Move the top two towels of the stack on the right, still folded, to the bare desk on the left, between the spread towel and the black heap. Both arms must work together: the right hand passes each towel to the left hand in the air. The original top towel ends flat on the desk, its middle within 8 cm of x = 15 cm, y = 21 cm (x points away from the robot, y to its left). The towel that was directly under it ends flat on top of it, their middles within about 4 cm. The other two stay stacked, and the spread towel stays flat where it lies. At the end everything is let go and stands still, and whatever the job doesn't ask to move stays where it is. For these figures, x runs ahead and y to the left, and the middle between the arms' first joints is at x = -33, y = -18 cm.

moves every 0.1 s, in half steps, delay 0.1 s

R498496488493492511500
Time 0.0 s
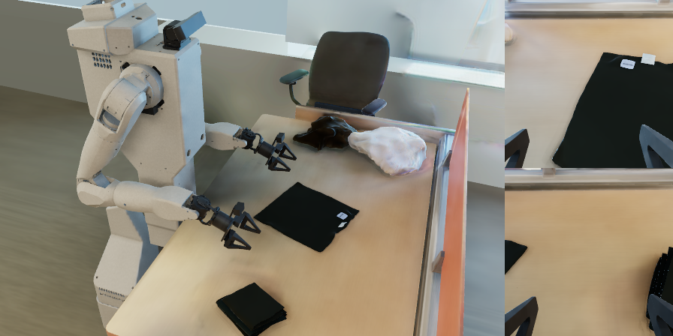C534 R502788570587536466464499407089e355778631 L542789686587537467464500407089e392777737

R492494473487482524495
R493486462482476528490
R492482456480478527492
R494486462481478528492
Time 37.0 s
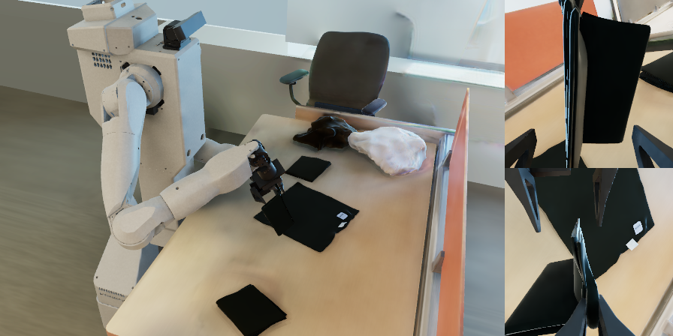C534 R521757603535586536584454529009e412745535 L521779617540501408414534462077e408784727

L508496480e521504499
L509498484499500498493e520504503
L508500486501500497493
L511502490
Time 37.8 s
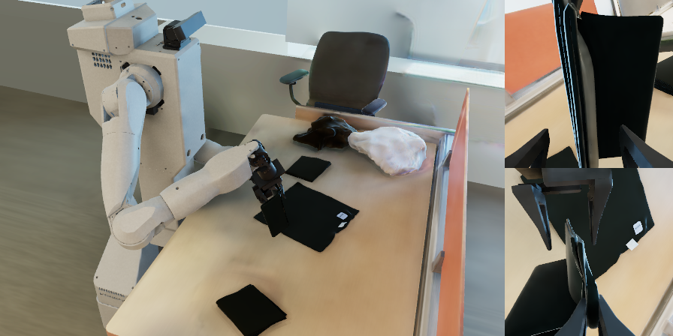C534 R521757603535586536584454529009e412745535 L523779612541500409414534462046e413785725

L501500497500502500465
L503500501500500500481
L503500501500500500491
L503500501500500500492
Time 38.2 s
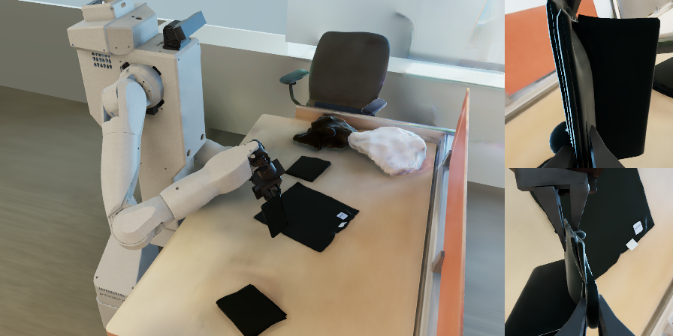C534 R521757603535586536584454529009e412745535 L523779611540500408414534462009e414785726

L503502501500500500492
R498482494500500500532
R493462488500500500532
R481464466500500500526
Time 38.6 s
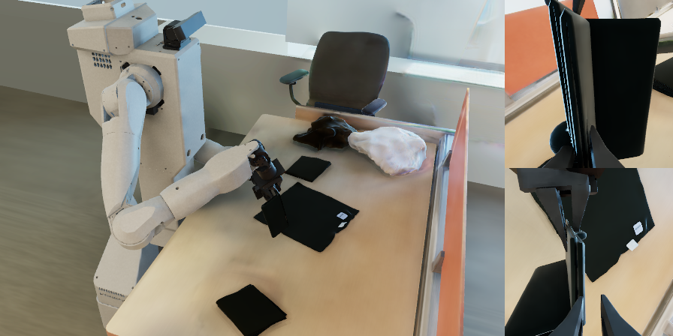C534 R521756603534586537584454529024e411744534 L523779611540500408414534462009e414785726

R469480445497500499506 L497496499
R466502448 L508496527504500494492
R471510462 L516496556511498490492
R478504476 L524496577516496486492
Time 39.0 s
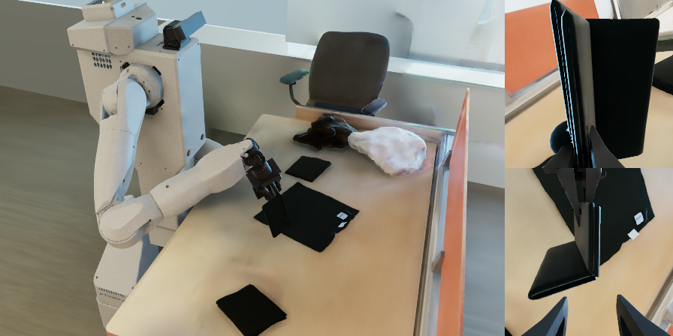C534 R516751594535587535584454529039e405739529 L524779613541501409415536462009e414785728

R481502477 L521500575517496488492
R482502473 L516502568516498490492
R482502473 L516500568515498488492e513490564
R480504475 L522502571515498488492e515488565
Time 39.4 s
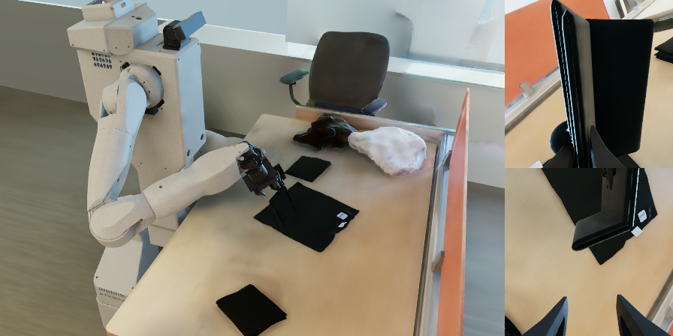C534 R513751590535586536584454529039e400736527 L529778628543507410419546464009e416784738

R480504475 L524504572517498488492
R480504475 L528504571519498487492
R480502475 L527504567520498484492
R488502485 L527506567522496484492
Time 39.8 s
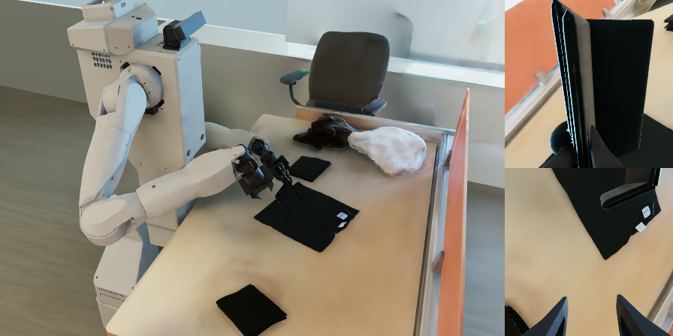C534 R510751585535586536584454529039e395732525 L535779642547513413424557468009e419782749

R493504494 L528506566520496484492
L528506564518498485492
L530506566518498485492
L530508566520498484492
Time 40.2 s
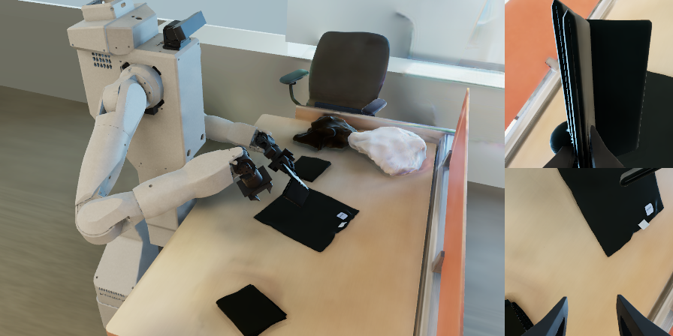C534 R509751583535587535584454529039e393730524 L542780655550520416431568475009e422779758

L530508566520496484492
L530508566518496485492
L532508565519496487492
L532510565519498487492
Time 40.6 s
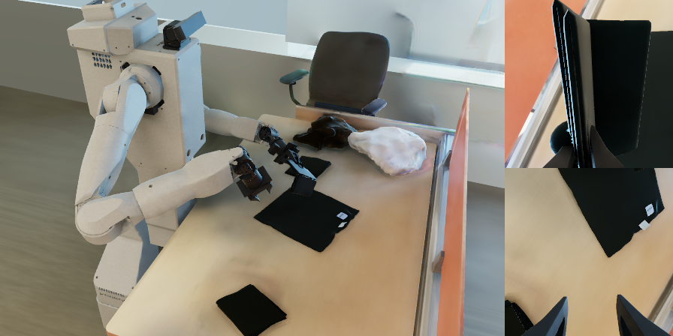C534 R509751584535587536584455529039e393730524 L548781668555525421440578482009e425776767

L532510565518498485492
L533510567518496485492
L531512567519496487492
L530510566519498487492e514474544
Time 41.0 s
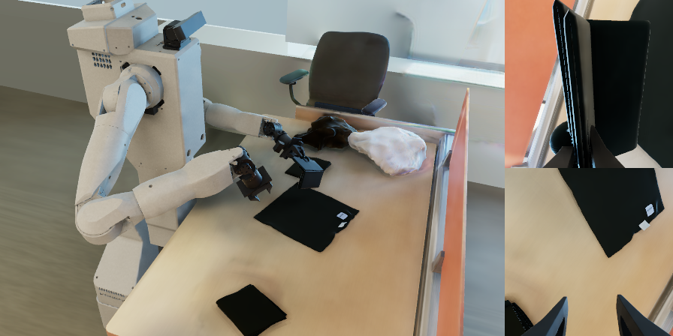C534 R509751584535587536584455529039e393730524 L556782681560529425448585491009e427772774

L533510567519498487492e516472543
L533510567520498486492
L533508567520496484492
L530510566518496485492
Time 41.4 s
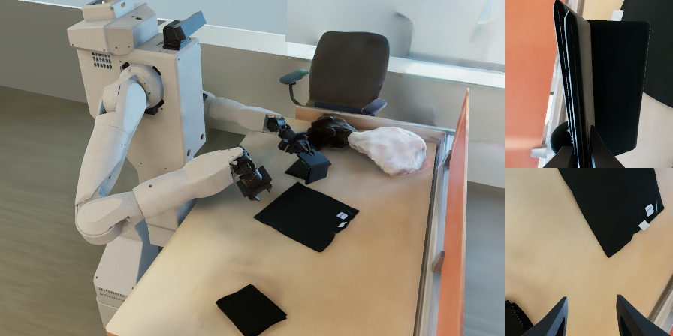C534 R509751584535587536584454529039e393730524 L563784694565532431457590501009e430768781

L530510566519498487492
L530512566519498487492
L533508567519498487492
L522516566517496489492
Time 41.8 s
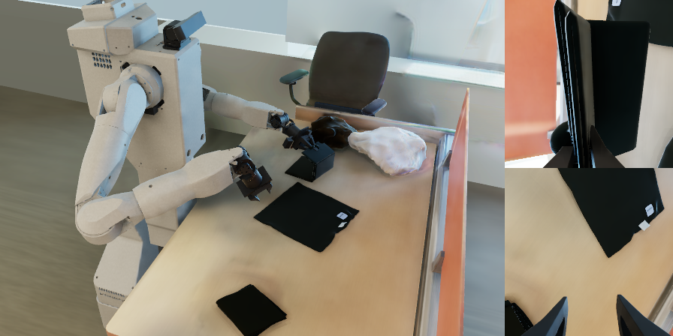C534 R509751584535587536584454529039e393730524 L569785707570534437465593512009e431764786

L511526566517498489492
L481540554512500498492
L460552542508500505492
L445552535508500510492
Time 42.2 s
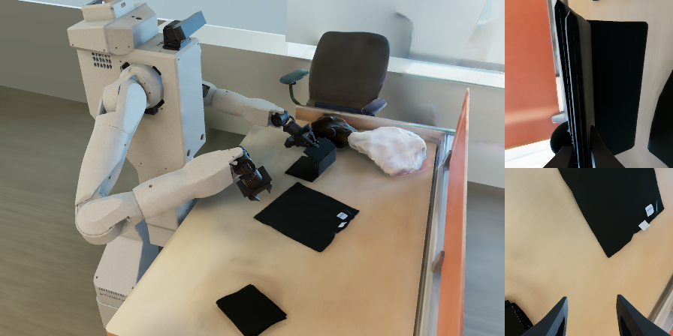C534 R509751584535587536584454529039e393730524 L571790719573536442470593520009e430760790

L442548534509502512492
L448550532509502512492e469472526
L455554527509502512492
L468554518508500510492
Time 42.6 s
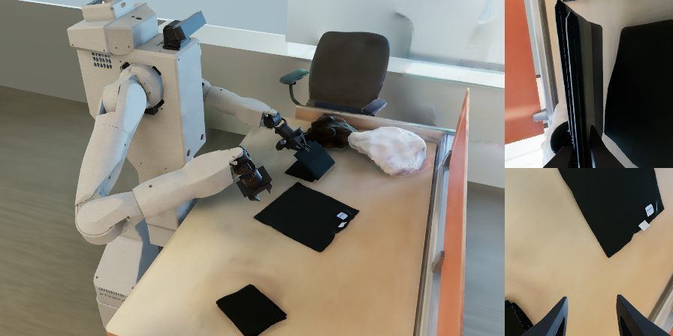C534 R509751584535587536584454529039e393730524 L561799725570544444463590525009e423756794

L479552512506500511492
L485546505505500509514
L494538507505500507512
L480518516503502503525
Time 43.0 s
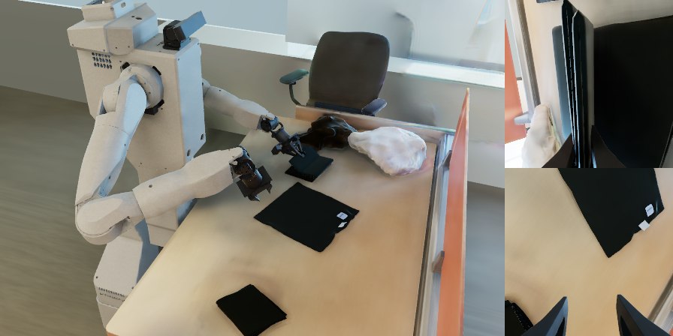C534 R509751584535587536584454529039e393730524 L557808727567550445458586528015e421755795

L463504526503502501516
L449494536503500501509
L443494531
L454490519
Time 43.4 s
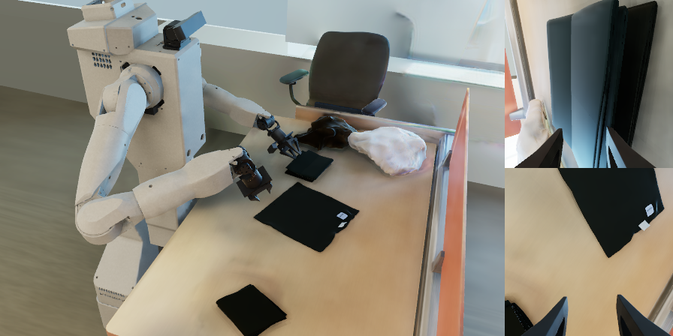C534 R509751584535587536584454529039e393730524 L552809733567552447457585529035e416751797

L464490513
L467484510
L471480513e458498490
L472484510e457506482
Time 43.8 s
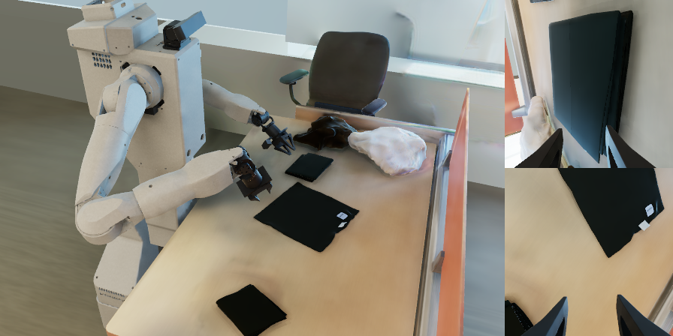C534 R509751584535587536584454529039e393730524 L546805737567552446457585529035e410747799

L475492507
L478494504
L481494505e472510481
L486490507e471518472
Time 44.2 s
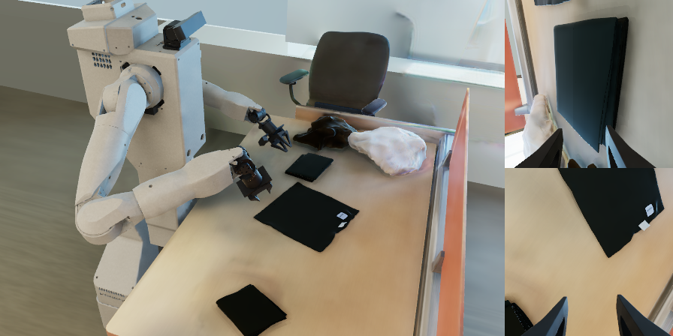C534 R509751584535587536584454529039e393730524 L542803739566552446457585529035e404748797

L486492503
L485494501
L488494502e480518473
L492498501e482520473
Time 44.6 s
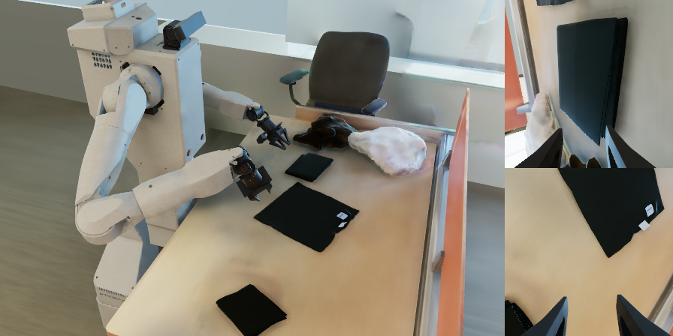C534 R509751584535587536584454529039e393730524 L540801740566552446457585529035e400750794

L494502496
L495502493
hold
hold
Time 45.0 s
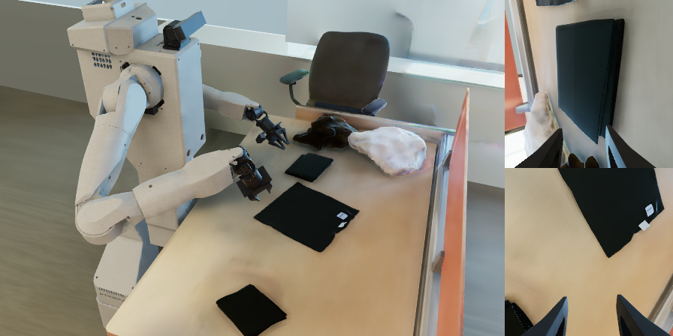C534 R509751584535587536584454529039e393730524 L540801740567552446457585528035e398752791

hold
hold
hold
hold
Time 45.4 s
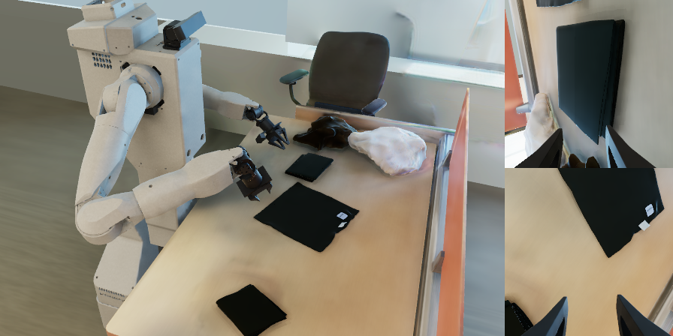C534 R509751584535587536584454529039e393730524 L539801740566552446457585529035e398752791

hold
hold
hold
hold
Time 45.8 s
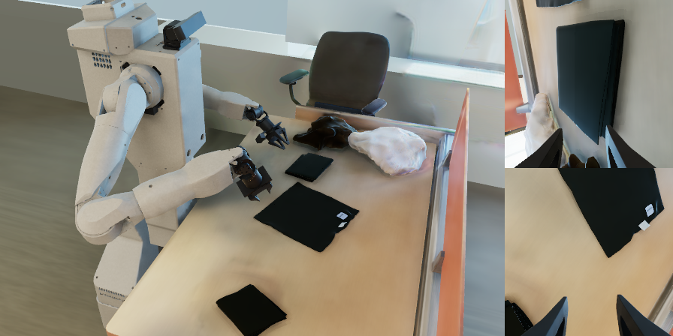C534 R509751584535587536584454529039e393730524 L539801740566552446457585529035e398752791

hold
hold
hold
hold
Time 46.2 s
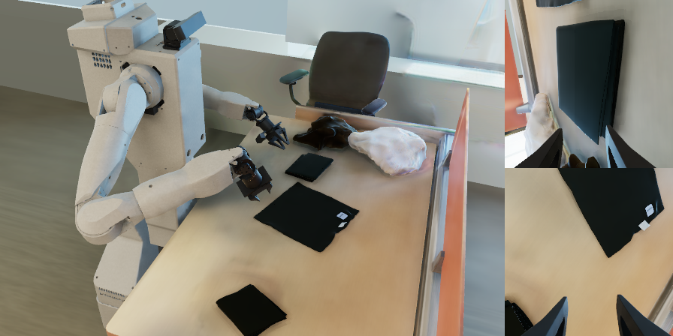C534 R509751584535587536584454529039e393730524 L539801740566552446457585529035e398752791

done
